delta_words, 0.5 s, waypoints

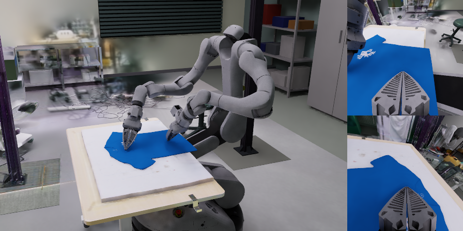R -249 788 1663, -19 68 -70, -97 -26 1, 0. L -30 787 1779, -42 76 49, 81 7 59, 0. Camera 828, 0 34 94, 100 0 0

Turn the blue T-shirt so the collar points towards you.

R down 11 away 1 tipaway 0 L down 10 tipaway 0
